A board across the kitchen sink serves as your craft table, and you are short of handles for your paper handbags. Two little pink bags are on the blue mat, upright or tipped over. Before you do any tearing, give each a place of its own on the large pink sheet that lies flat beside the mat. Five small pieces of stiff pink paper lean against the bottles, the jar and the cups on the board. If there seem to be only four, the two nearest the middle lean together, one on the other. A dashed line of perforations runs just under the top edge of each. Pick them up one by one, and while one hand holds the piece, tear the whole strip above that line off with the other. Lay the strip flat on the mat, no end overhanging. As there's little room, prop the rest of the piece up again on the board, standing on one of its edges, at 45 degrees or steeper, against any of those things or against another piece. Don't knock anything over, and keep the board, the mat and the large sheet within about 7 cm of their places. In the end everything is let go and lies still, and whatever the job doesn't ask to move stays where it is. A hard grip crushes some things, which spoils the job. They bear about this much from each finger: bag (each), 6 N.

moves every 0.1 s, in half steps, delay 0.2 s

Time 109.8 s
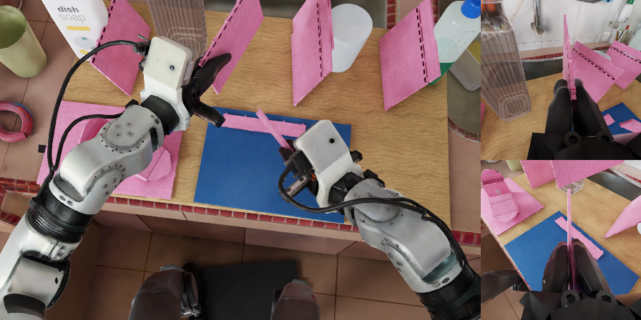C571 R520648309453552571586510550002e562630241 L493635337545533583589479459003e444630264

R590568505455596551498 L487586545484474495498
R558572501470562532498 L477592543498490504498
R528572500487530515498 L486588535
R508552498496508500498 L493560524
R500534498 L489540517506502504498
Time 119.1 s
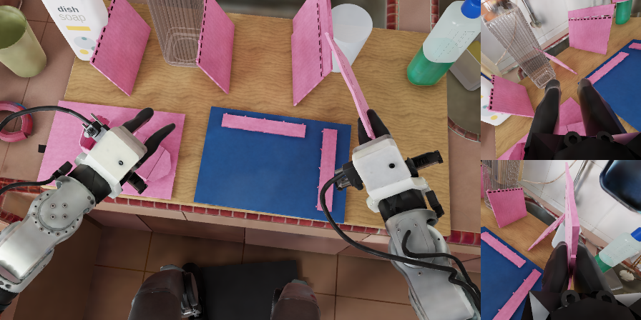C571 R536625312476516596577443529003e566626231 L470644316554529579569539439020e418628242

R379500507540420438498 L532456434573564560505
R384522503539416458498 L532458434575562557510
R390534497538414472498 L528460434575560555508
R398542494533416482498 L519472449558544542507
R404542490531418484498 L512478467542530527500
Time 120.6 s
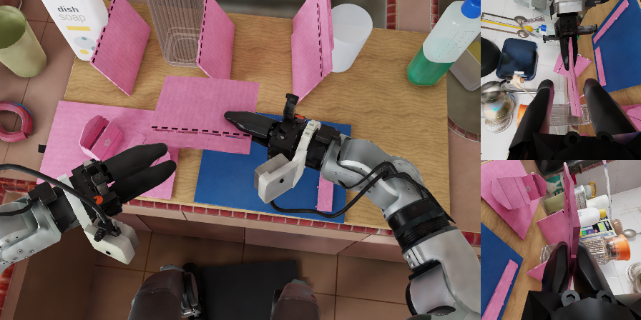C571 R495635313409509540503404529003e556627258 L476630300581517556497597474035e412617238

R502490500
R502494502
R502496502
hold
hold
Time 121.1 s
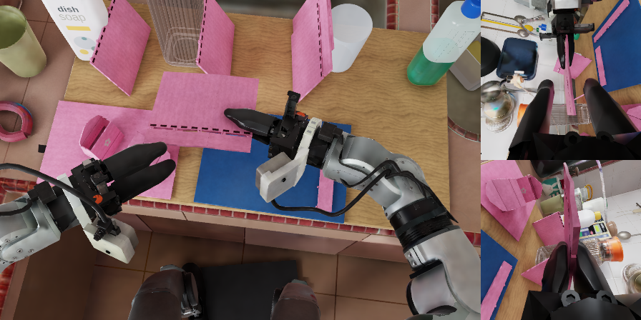C571 R496633313408507540504404527003e557627259 L476630300581517556497597474035e412617239

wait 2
L523508513
L546518527
L558530534498500502494
L554538533498500506494
L538534526498500506495
L527528518498500506500
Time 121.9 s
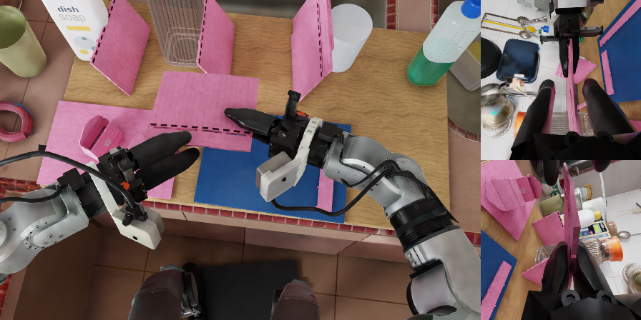C571 R496633313409507540504404527003e557627259 L484631305582515556500597475031e416623244

L512518509498498506471
L506510502500500504472
L502506498502500502487
L504508496
L502508496
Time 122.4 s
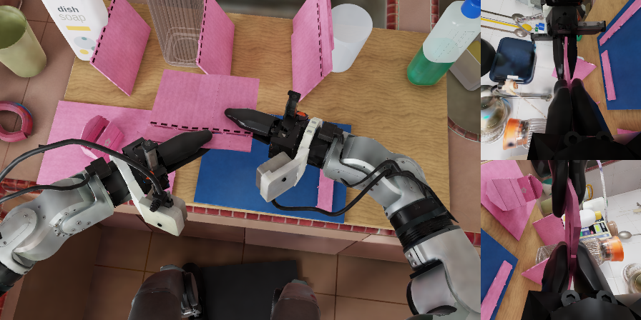C571 R496633313409508540504404527003e557627259 L489634308581516557499597474002e420626249

L504508494
L501506490
L499504484
L489500477
L483496475
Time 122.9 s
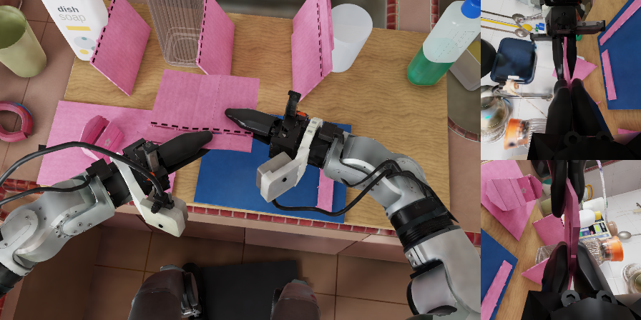C571 R496633313408507539504404527003e557627259 L489634308580516557499597475002e419626248

R502500504 L471492474
R504504504 L465482478
R498502496 L475480478
R498504496 L485480483502504494498
R498502496 L494484492
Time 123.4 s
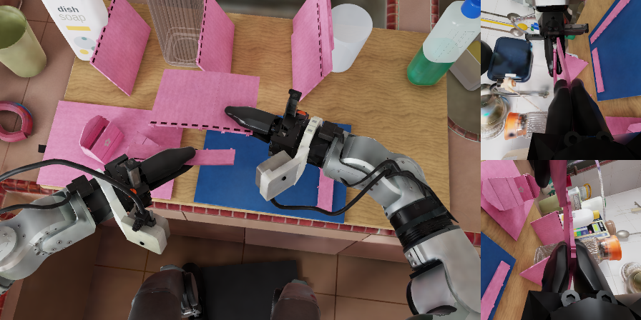C571 R496633314409506541505404527003e557627259 L482635302580519557496596473002e416623243

L498488496
L500490500
L498492502
L498492502
L498492502
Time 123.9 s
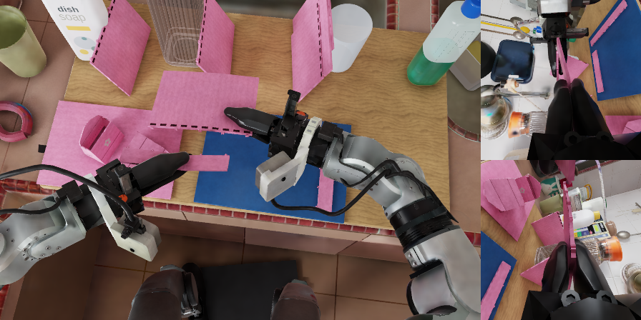C571 R496633313409507540505404527003e557627259 L482634301581518555496596474002e414622241

L498494502
hold
hold
hold
hold
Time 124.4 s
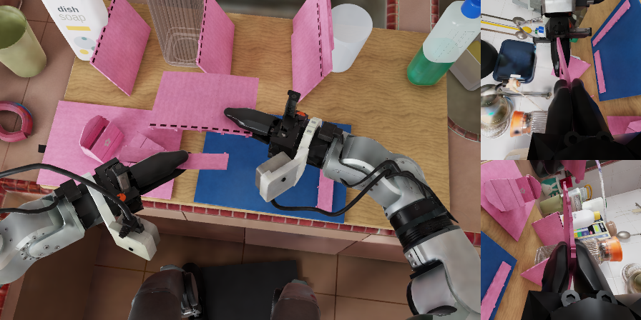C571 R496633313409507540505404527003e559626255 L482633301581517556498597474002e417622245

hold
R536486500488526505498 L535530518476514525498
R572470498477554511498 L568560536455530549498
R594448498471574516498 L587586547431524546498
R594432500471580518498 L579606545418506537498
R604434498466582528498 L577608549409480517498
R614442497464584540498 L575602553409464507498
R620458497462580558498 L553598545428460500498
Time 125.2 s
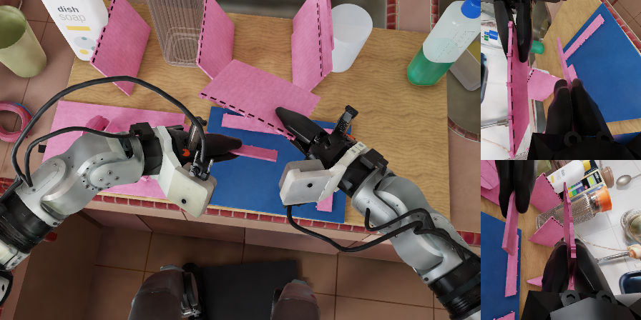C571 R516626312439515578531414541003e567622240 L502648311579555527471572437002e433623263

R622468495464576570498 L534592536448466499498
R617486495467564584498 L509574523474478500498
R607500492470554592498 L501554512492492502498
R601512494474548599498 L500528504
R601518492474548599498 L500518500
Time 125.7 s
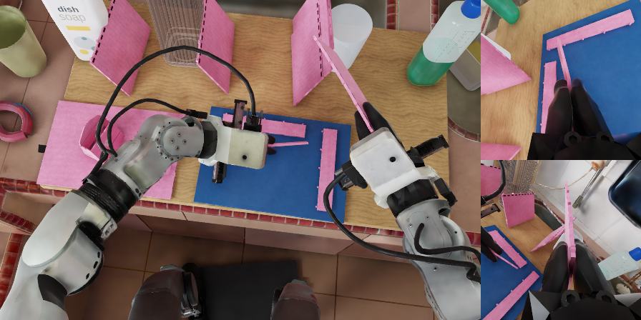C571 R541621311477518596588462529003e567624229 L510666317575562522490543410002e452627269

R596532504474544597498 L506508494504506504498
R591542517474540593498 L506504494502504504498
R565560548482526561498 L506502494502504504498
R540574569488514531498 L508502494
R519586583492506508498 L506500494502504504498
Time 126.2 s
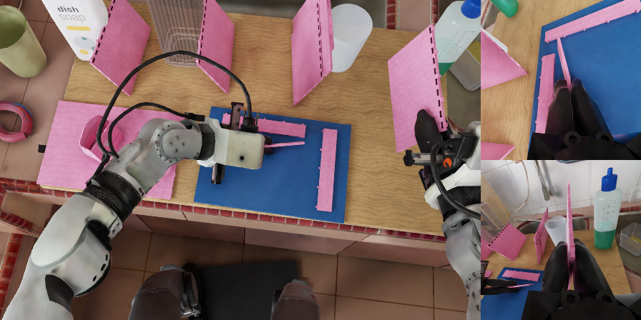C571 R562628314493522597595532499003e561633231 L509669317575562522491543410002e453627269

R517592587492504498498 L504500496
R513590583492502496498 L504496498
R511588579492500494498
R512580563492500494498
R513574551492500494498
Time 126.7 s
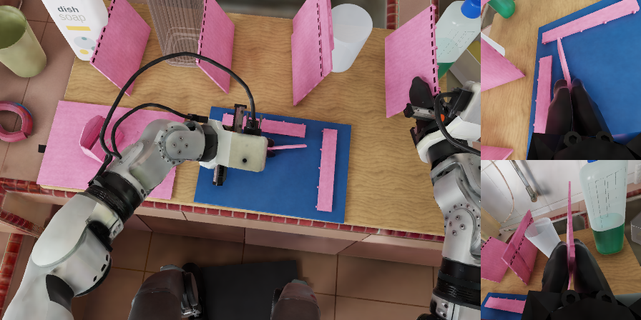C571 R564641331494523597592538497003e557635244 L510669316575563521489543410002e453627269

R514562529494498494498
R515554515494498494498
R510540505496498494498
R502526504496496494498
R496516502496496494498
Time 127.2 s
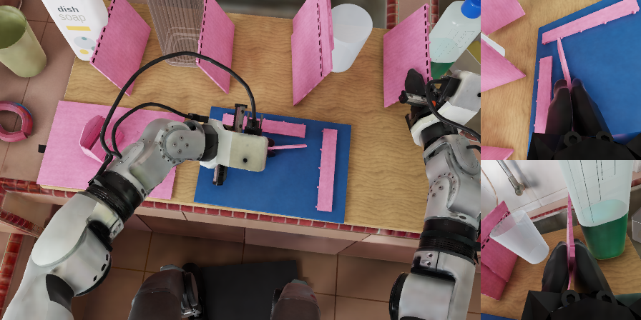C571 R568653340495525597592538495003e553634255 L510669316574563521489543410002e453627269

R494510502496496494498
R494510500496498494498
R494510500496498494498
R494510502496498494498
R494510502496496494498
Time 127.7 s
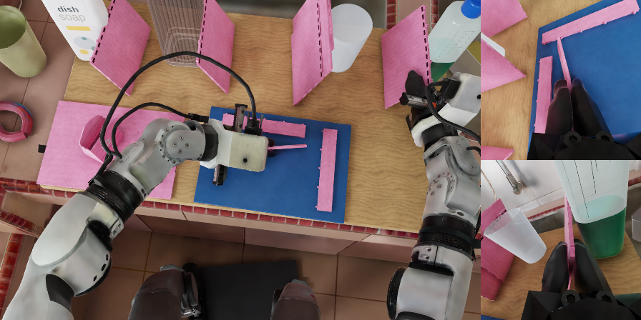C571 R569654340494524597592538496003e553633256 L510668316574563521489543410002e453627269

R494510500496498496498
R496510498
R496508498
R496510498
R496508498
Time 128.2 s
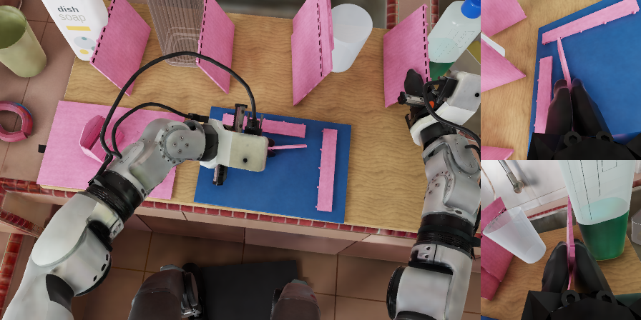C571 R568653341494524597594535497003e553633257 L510668316574563521489543410002e453627269

R498508498
R498508498
R498506498
R498506498
R498506498
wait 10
R500504498498500500514 L500496496500500500521
R500506498498500500513 L500492494500500500521
R501496488500500500515 L499490490500502498522
R509464487510500497507 L497492488500500500510
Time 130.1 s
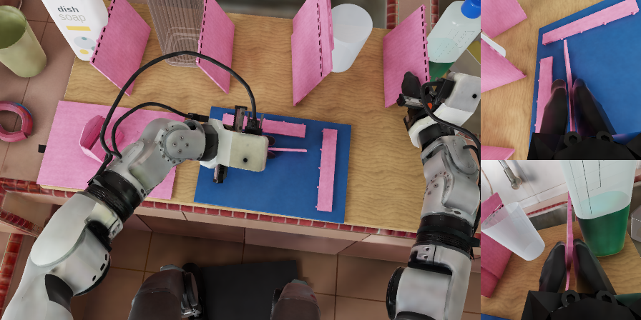C571 R568657340494528596593535495010e553633256 L510668316574563521488543411015e453627269

R506456464510500499500 L497490486500500500508
R509446448512500501500 L499488486498500500505
R481438447510498503500 L493466482500500498500
R457434455508498502500 L485442477502500498500
R403440486502496502500 L446424465528514498500
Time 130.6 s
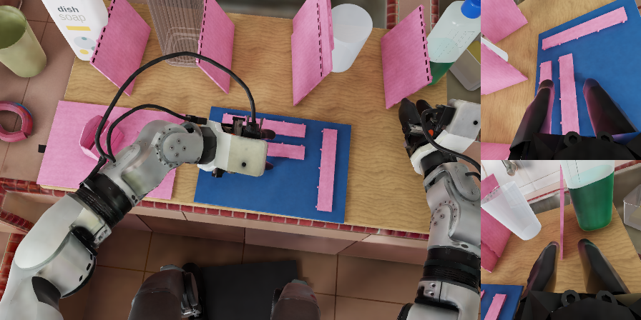C571 R568658330495532595594534494020e555637246 L509665314574564521487545411034e447627267

R365454510496494500500 L417418455554528497500
R346466523490492499500 L391420451576526495500
R348476521486492499500 L395416448587522487500
R385482513490494499500 L395414450586508477500
R419488507494494500500 L399412454582500469500
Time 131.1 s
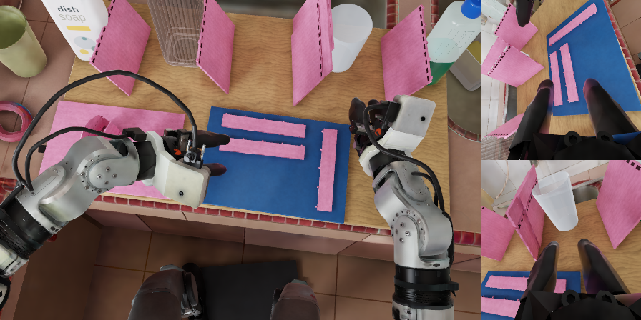C571 R541651329492539592594534494020e550642244 L487650307576553537480574436034e425622255

R462488506 L426426466562496470500
R482484505 L449442477545496477500e480490439
R494484504 L476462493525498485500e494500470
R494482506 L484480501514498495500
R496482506 L490490505506496498500
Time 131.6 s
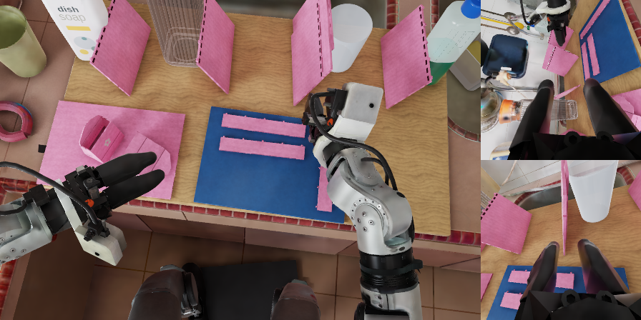C571 R532651329490543590595532495020e545643249 L471638299581521554496595470034e412618237

R496482506 L490498503
R496486504 L492500504
R500488504 L492500504
R500492502 L494500502
R502496502 L494502502
